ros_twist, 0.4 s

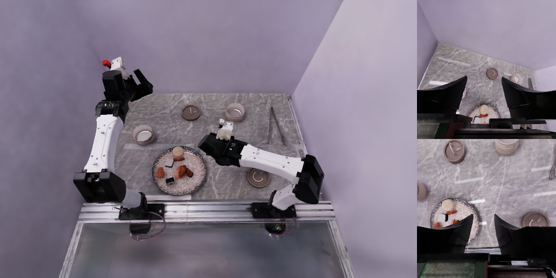R 245 -45 176, 76 -2 -64, -11 -99 -10, 53. L 443 291 350, 93 -6 -35, 8 -93 36, 89. Camera -177 20 954, 52 -2 -86, -1 -100 2

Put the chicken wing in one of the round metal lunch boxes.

right_twist: {linear: {x: -0.067, y: 0.114, z: -0.052}, angular: {x: -0.03, y: 0.18, z: -0.05}}
right_gripper: {position: 0.053}
left_twist: {linear: {x: 0.000, y: 0.000, z: 0.000}, angular: {x: 0.00, y: 0.00, z: 0.00}}
left_gripper: {position: 0.089}
